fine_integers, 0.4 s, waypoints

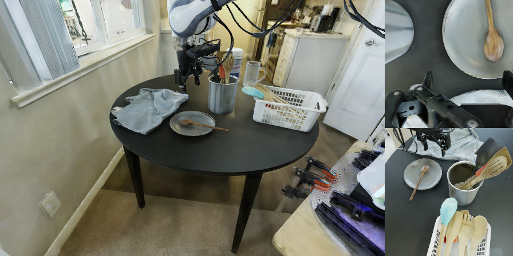R 679 175 149, -10 -11 -99, -22 97 -8, 88. Camera 72 645 462, 65 -51 -56, -61 -79 1
67904,17508,14912,3358,-30053,1455,8777

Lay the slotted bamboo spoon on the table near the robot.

67704,4994,24786,-3441,-33583,2447,8780
